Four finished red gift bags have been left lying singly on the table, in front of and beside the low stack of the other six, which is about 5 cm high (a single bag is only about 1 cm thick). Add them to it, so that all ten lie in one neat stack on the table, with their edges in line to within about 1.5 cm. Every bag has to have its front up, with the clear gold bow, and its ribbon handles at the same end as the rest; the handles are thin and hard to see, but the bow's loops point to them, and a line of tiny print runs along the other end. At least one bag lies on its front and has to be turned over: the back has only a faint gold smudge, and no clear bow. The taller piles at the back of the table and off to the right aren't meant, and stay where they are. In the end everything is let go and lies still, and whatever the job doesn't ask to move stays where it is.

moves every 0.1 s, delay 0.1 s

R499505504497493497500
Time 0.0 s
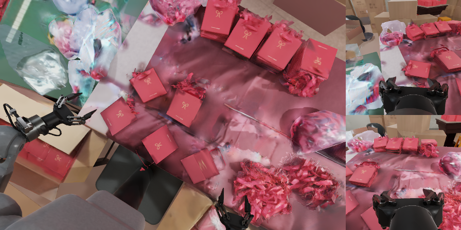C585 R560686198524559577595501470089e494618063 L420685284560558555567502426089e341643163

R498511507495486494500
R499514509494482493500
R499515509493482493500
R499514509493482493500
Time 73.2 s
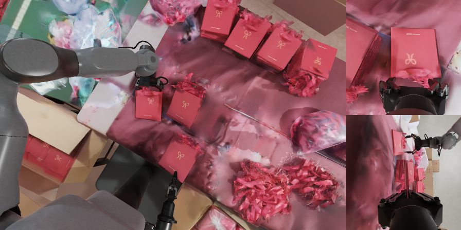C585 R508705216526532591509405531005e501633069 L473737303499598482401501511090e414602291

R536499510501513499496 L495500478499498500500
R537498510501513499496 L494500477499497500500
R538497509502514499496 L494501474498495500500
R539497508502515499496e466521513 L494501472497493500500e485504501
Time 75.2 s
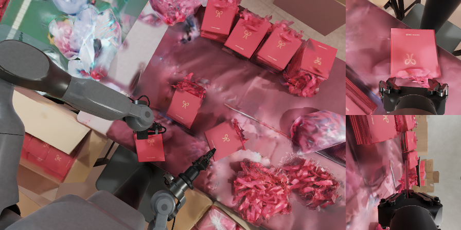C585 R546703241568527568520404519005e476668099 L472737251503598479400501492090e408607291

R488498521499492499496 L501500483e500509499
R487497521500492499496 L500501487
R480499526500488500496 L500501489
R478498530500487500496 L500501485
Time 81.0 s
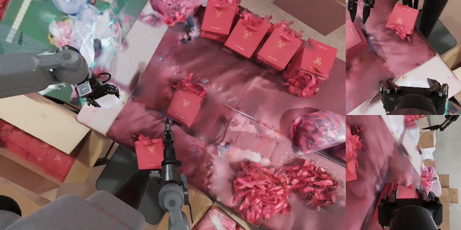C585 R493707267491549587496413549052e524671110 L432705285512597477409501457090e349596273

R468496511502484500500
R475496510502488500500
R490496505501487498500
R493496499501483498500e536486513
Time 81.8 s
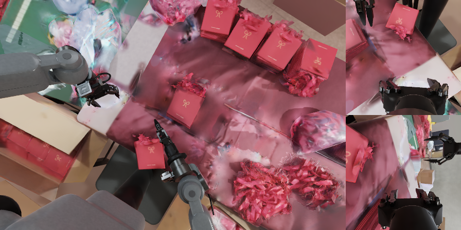C585 R485705263454548574472413540052e546661117 L432705285512597477409501457090e349596273

R530501490500492496500
R529502489500491496500e527473502
R526501482500485497500e532466505
R531502487500490496500
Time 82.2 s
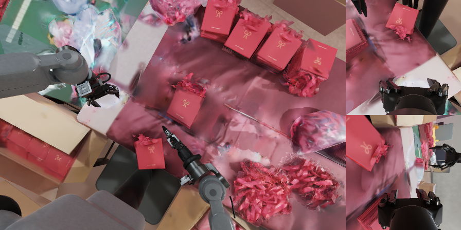C585 R494705256443550565462414533052e556651116 L432705285512597477409501457090e349596273

R523504482500494497500
R509505470500494499500
R508507476500496499500e514472493
R500507479500501501500e512473492
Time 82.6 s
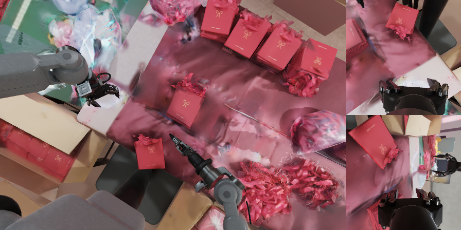C585 R499706248439550561458414529052e562641114 L432705285512597477409501457090e349596273

R493507476501503501500
R485509470500504502500
R483510470500504503500
R482509470500504504500
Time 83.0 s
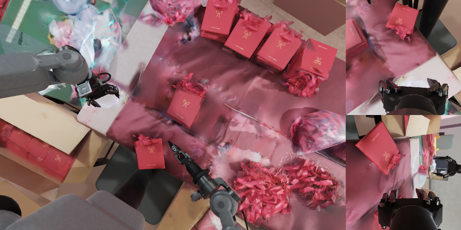C585 R496708240442548566462412529052e564632109 L432705285512597477409501457090e349596273

R483509470500505504500
R482509469501505504500e502483491
R481509469501505504500e502485493
R481511467500505503500
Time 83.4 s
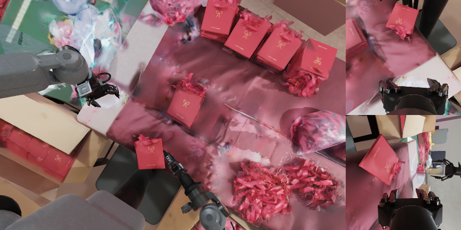C585 R490711230446543572469410530052e564627104 L432705285512597477409501457090e349596273

R480510466500506504500
R478510465500506505500
R478511464500506505500
R484508475500504503500
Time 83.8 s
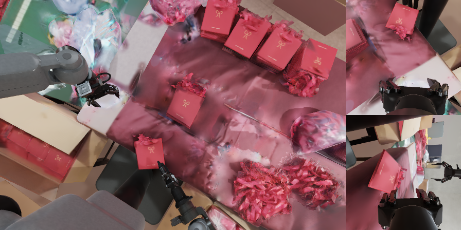C585 R484714218450539578475408530052e563625101 L432705285512597477409501457090e349596273

R484510475500504503500
R483509474502506504500
R480512469501506505500
R483520477500505504500e490517497
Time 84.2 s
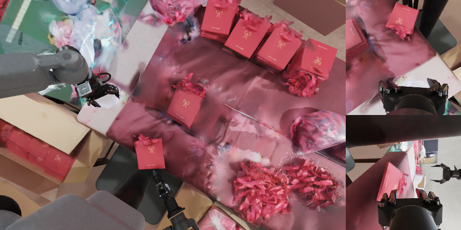C585 R478717208455535582481406529052e560628098 L432705285512597477409501457090e349596273

R487525485500504503500e489521500
R490524492500503502500
R494513497
R497511501
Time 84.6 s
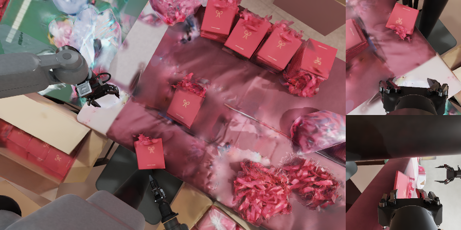C585 R474725203457534584485406531052e556634098 L432705285512597477409501457090e349596273

R499512502
R499513503
R499510504
R499507503
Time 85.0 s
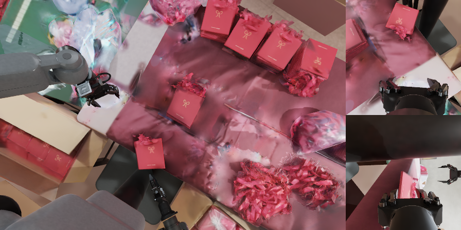C585 R474730203457534584485406531052e554637098 L432705285512597477409501457090e349596273

R499506503
R499506502
R499507503
R499507503
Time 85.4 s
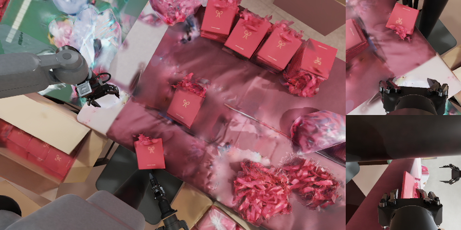C585 R474733204457534584485406531052e553639098 L432705285512597477409501457090e349596273

R499503502
hold
hold
hold
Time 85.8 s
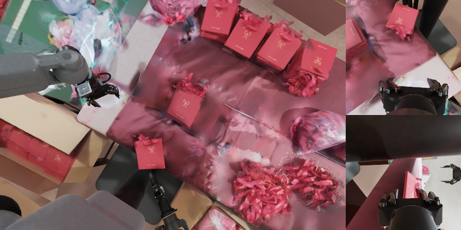C585 R474733204457534584485406531052e551642098 L432705285512597477409501457090e349596273

hold
R495505514501502500500
R491510527501504500500
R488509531501503501500
R490507529
R495505518501501500460
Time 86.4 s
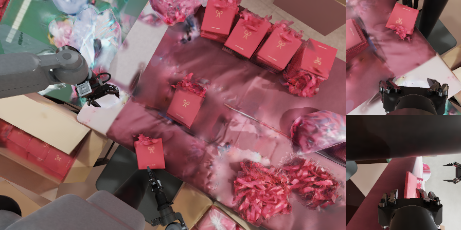C585 R470738213460533585487406531052e548647100 L432705285512597477409501457090e349596273

R499501509501501500460
R500494502500500500460e506497503
R501487501500500500478e510492502
R502483501499500499487
